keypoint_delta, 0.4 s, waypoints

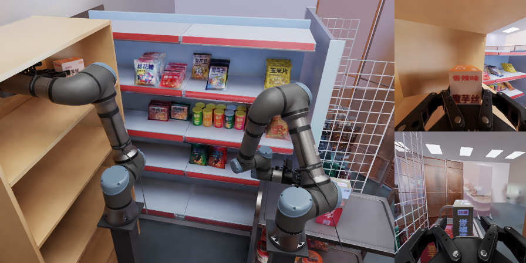R 599 1017 1110, 96 -1 -27, -27 -2 -96, 87. L -664 537 1394, 50 6 86, 86 -1 -50, 67. Camera 1272, 0 54 84, 100 0 0

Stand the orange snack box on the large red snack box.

R500500500501500504499500496 L506501498466499520536498479
